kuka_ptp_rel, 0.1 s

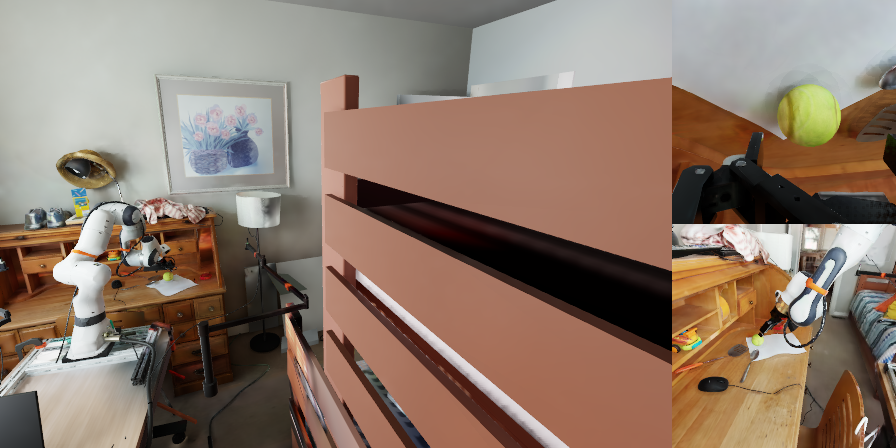R joints -30 34 12 -124 -8 191 -7, 655 -188 91, 54 -7 -84, 14 99 0, 88. Camera -1668 -699 1016, 92 -27 -28, -28 -96 0

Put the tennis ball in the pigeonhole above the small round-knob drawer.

PTP_REL {A1 -0.01, A2 0.04, A3 0.00, A4 0.05, A5 -0.03, A6 -0.01, A7 0.02}
GRIP(88.8)
